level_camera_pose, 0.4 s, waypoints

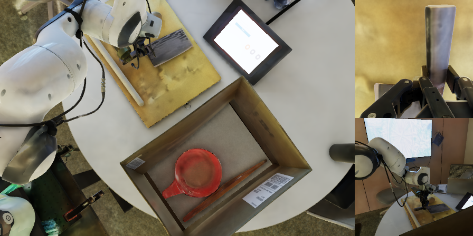R -110 887 372, -3 99 -11, -55 8 83, 29. Camera 933, 5 99 12, 100 -5 0
R473722343497599489445508583029

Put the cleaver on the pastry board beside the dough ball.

R472725345499600491443507582000
